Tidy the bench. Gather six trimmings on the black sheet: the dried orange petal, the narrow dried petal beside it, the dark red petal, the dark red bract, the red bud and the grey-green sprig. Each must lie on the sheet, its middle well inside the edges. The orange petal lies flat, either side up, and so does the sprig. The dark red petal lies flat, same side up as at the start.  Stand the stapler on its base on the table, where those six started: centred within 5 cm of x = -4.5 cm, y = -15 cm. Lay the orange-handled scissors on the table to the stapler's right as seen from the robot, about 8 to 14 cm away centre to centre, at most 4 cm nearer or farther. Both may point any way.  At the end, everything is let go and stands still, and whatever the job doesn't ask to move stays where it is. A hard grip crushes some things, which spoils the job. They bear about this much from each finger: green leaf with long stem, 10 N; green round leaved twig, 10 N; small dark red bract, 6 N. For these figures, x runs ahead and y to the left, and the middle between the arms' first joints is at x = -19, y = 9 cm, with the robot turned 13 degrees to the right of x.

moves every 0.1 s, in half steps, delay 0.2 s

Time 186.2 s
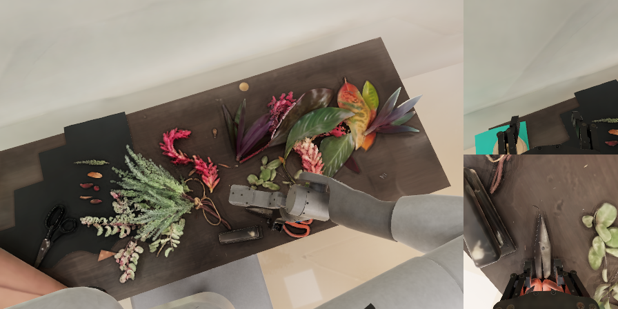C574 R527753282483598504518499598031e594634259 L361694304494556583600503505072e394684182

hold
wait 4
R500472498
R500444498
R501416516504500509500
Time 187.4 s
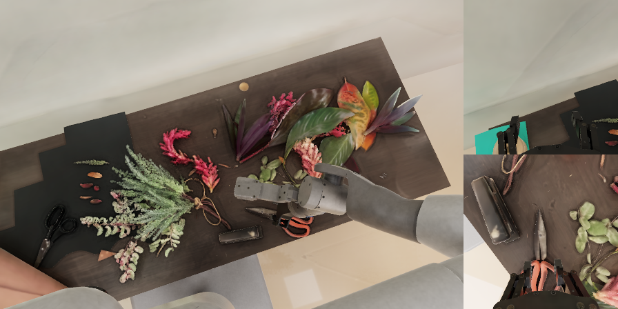C574 R527737284473596503517501598031e598621254 L361694304494556583600503505072e394684182

R538438615510502536500
R537450602510502526500
R529458586507502518500
R512476549504502509500
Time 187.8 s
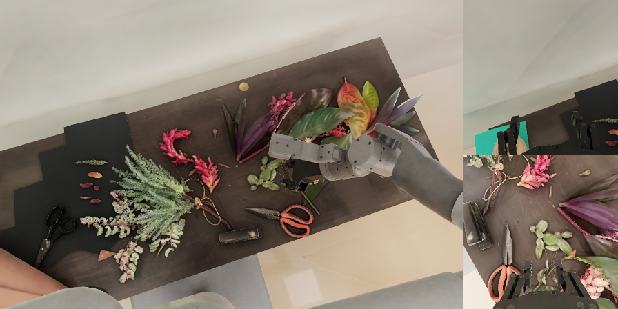C574 R531723304448585508517501599031e599612250 L361694304494556583600503505072e394684182

R505492519
R498498502
hold
hold
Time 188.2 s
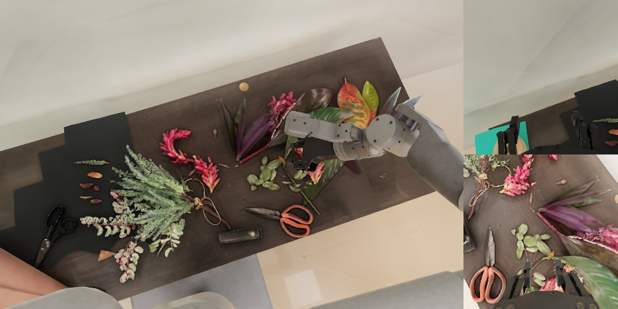C574 R534719312444582510518500598031e599612250 L361694304494556583600503505072e394684182

hold
hold
hold
hold
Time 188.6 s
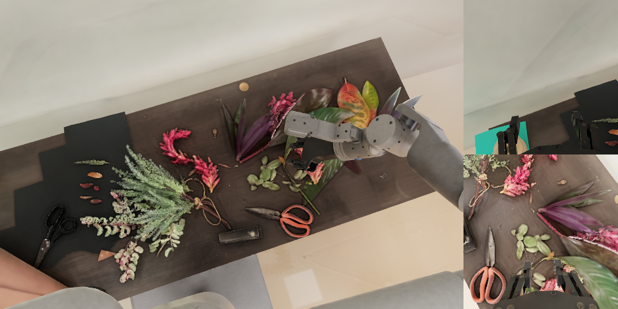C574 R534719312444582511518500598031e599612250 L361694304494556583600503505072e394684182

hold
hold
hold
hold
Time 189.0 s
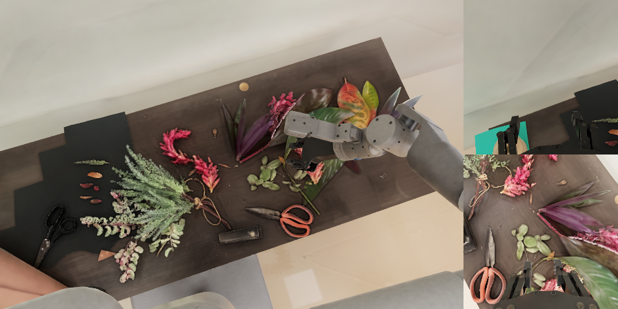C574 R534719312444582511518500598031e599612250 L361694304494556583600503505072e394684182

hold
hold
hold
hold
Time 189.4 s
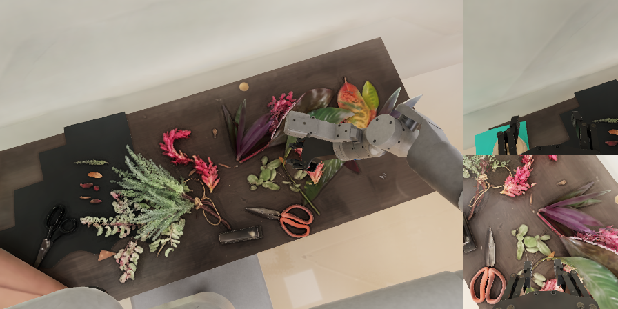C574 R534719312444582511518500598031e599612250 L361694304494556583600503505072e394684182

done
